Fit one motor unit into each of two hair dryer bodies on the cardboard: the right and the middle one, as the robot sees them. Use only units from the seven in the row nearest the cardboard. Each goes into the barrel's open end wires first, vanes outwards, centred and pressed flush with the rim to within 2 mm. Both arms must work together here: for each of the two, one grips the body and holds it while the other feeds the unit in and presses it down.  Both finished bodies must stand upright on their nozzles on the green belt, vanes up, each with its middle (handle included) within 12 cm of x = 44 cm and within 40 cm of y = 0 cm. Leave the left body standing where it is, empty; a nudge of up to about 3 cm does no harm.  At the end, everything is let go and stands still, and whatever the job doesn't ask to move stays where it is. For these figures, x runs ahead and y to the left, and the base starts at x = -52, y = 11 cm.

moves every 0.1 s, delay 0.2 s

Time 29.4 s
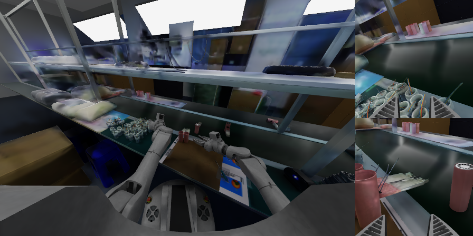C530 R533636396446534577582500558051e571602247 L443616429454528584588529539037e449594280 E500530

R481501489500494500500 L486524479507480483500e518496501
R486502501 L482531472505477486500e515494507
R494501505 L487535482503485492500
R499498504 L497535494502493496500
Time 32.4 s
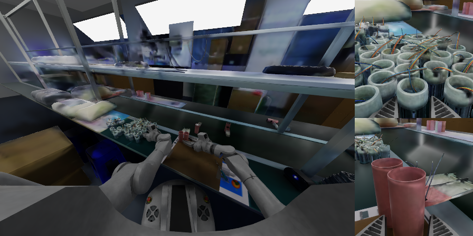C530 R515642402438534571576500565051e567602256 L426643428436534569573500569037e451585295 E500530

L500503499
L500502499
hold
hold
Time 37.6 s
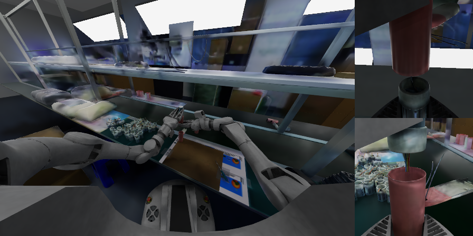C530 R504611415425534556560499580037e571592283 L505580416549466580415500553031e419558312 E500530

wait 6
L500504499
L500509498
L500511498
L500509499
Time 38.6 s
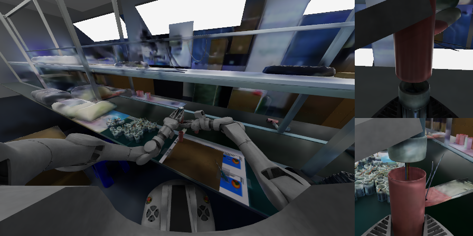C530 R504611415425534556560499580037e571592283 L505582416550465580415500553031e420560312 E500530

L500507499
L500507500
L501508500e500510494
L501509500e500511493
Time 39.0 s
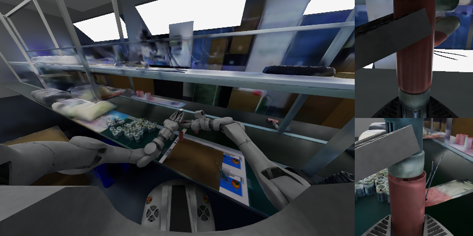C530 R504611415425534556560499580037e571592283 L505585416550466580415500553031e422562311 E500530

L501518497
L502518498
L501509499
L501503499
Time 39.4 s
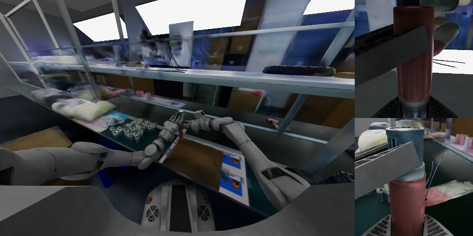C530 R504611415425534556560499580037e571592283 L505589416550466580415500553031e423566309 E500530

hold
hold
L500501500500500500516
L500501500500500500516
L500500500500500500515
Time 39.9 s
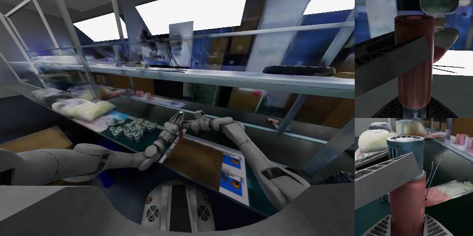C530 R504611415425534556560499580037e571592283 L505590416550465580415500553031e425567309 E500530

L500500500
hold
hold
hold
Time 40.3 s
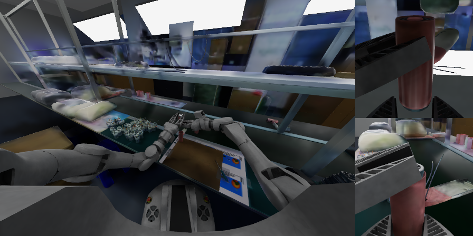C530 R504611415425534556560499580037e571592283 L505590415550466580415500553044e424566309 E500530

L500491500493500505500
L500483500487500509500
L495478503483500513500
L490480505482500514500
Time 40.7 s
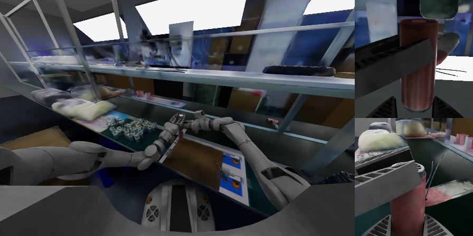C530 R504611415425534556560499580037e571592283 L506590415551476582415501553045e416558309 E500530

L481488509486499511500
L477493511491500508500
L483503508495500504500
L490506504
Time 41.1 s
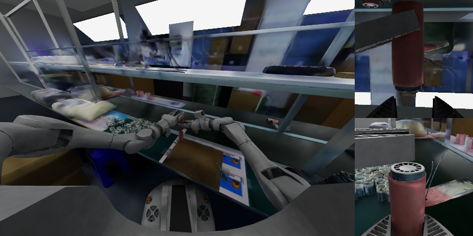C530 R504611415425534556560499580037e571592283 L501586417553502585415501553045e401539308 E500530

L497512500
L499515500
L501515499
L502514498
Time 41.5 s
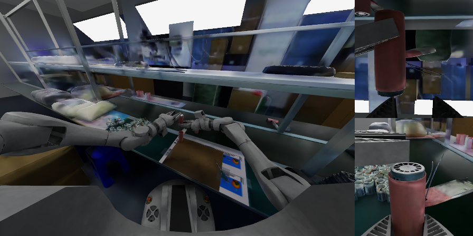C530 R504611415425534556560499580037e571592283 L498589419552504585415500552045e399537308 E500530

L501511498
L501508498
L501505498
L501505498
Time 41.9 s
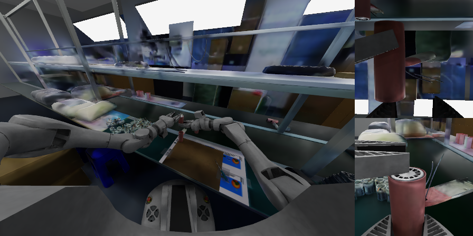C530 R504611415425534556560499580037e571592283 L498591419552503585415501552045e400539308 E500530

L501505498
L501505498
L501505498
L501505498
L501496499
L501486499
R513500502500504500490 L490479490
R527502503499508500490 L477477482
R548508504498514500490 L464485477
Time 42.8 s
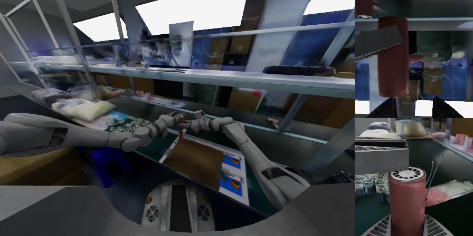C530 R505610416425533558561499579037e571593282 L498587417553504585415501553045e396536305 E500530

R560511504498517500490 L459492476
R565513504498518500490 L462497479
R564514503498518500490 L468496483
R564513503499519500490 L477496488
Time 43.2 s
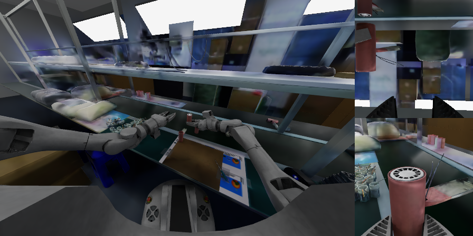C530 R528610419439533572577499564037e573596275 L484584407553504585415501553045e387532296 E500530

R563512503499519500490 L484497491
R560520503498518500490 L492497496
R559527505498517500490 L498498498
R542546505498512500490 L501498499
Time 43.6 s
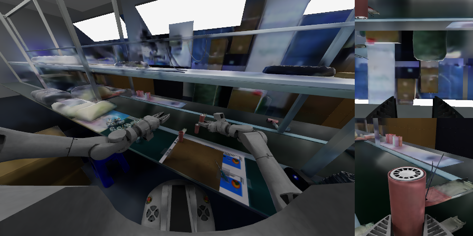C530 R553613422460533586591500542037e572598268 L477584404552504585415500552045e382531290 E500530

R525561504499507500490 L501498499
R511561503 L501498499
R505553502 L501498499
R503536502
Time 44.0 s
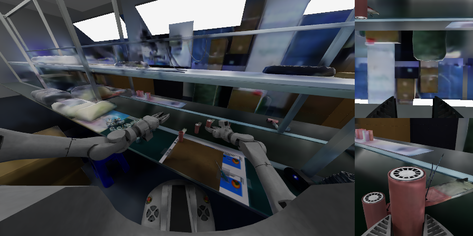C530 R565632424470533589595501532037e569600266 L477584403552504585415500552045e382530289 E500530

R502526502
R501516502
R500513501
R500507500
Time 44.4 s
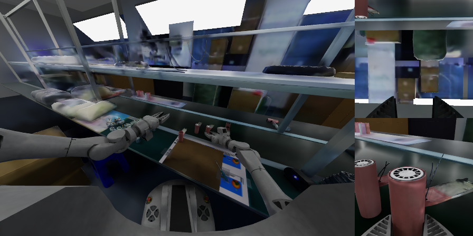C530 R566643425470533590595501531037e568599267 L477583403553504585415500553045e382530289 E500530

R500504499 Le502498504
R500503499 Le502498504
R500503499 L500495503
R500503499 L498500502
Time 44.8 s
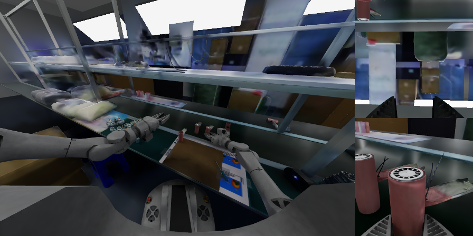C530 R566644425470533590595501531037e567599268 L478583403553504585415500553045e382530289 E500530

R500503499 L498504500
R500502499 L499504500
R500502499
R500502500
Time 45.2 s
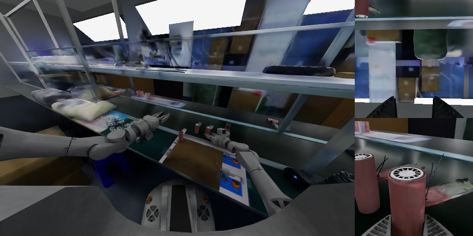C530 R566644425470533590595500531037e567599268 L478583403553504585415500553045e382530290 E500530

hold
hold
hold
hold
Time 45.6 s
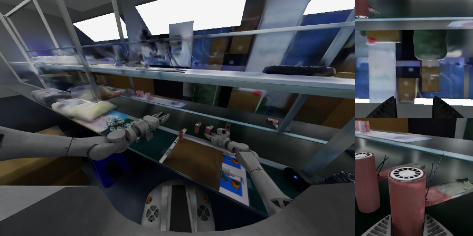C530 R566645425470534589595500531037e567599268 L478583403553504585415500553045e382530290 E500530

R500500500500500500516
R500500500500500500516
R500501500500500500515
R500500500500500500505
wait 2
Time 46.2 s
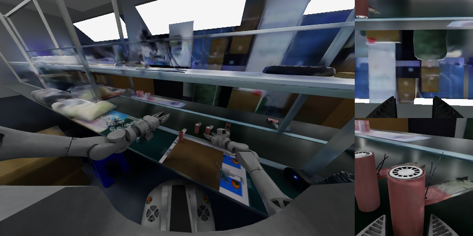C530 R566645425470534589595501531050e568599268 L478583403553504585415500553045e382530290 E500530

hold
R502497494
R504495488
R508495477
R510494470
R509495471
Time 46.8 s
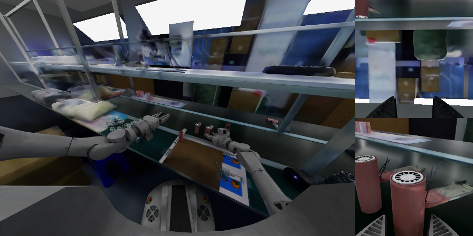C530 R567642422470533590595500531051e569600264 L478583403553504585415500553045e382530290 E500530

R507497475
R505498482
R504500486
R503501492
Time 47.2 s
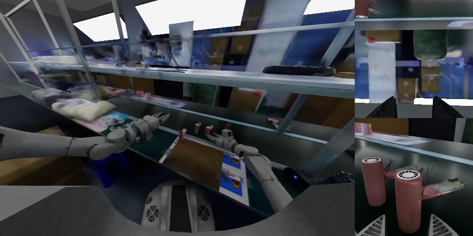C530 R570639413470533590595500531051e571602255 L478583403553504585415500553045e382530290 E500530

R502502496
R501501498
hold
hold
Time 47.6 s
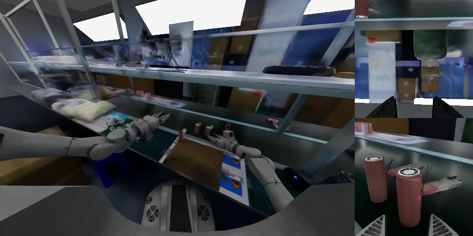C530 R570639411470533589595500531051e571602253 L478583403553504585415500553045e382530290 E500530

hold
hold
hold
hold
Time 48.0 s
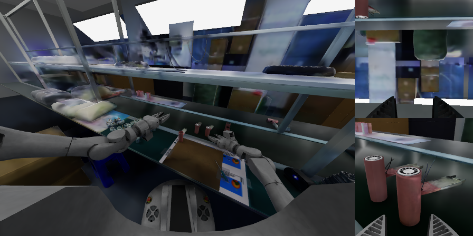C530 R571639411470534589595500531051e571602253 L478583403553504585415500553045e382530290 E500530

hold
hold
hold
hold
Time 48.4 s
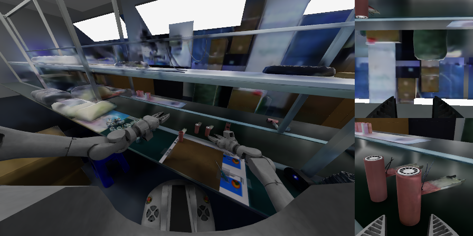C530 R571639411470534589595500531051e571602253 L478583403553504585415500553045e382530290 E500530

hold
hold
hold
hold
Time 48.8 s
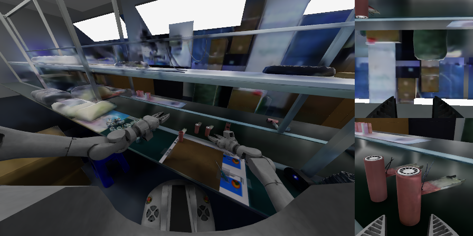C530 R571639411470534589595500531051e571602253 L478583403553504585415500553045e382530290 E500530

done
